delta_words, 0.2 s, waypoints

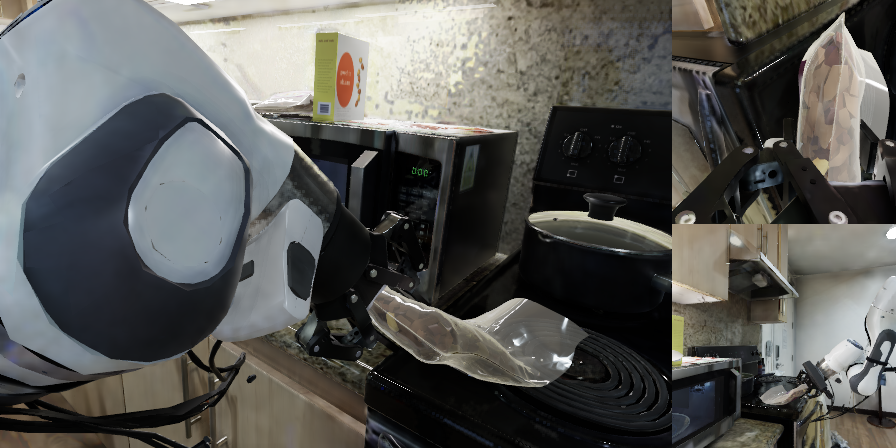R 74 203 355, 61 67 42, 57 -74 36, 45. Camera 336, 1 29 96, 100 -5 0

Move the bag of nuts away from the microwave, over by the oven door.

R right 10 down 31 away 2 tipnear 1 tipleft 1 close 40
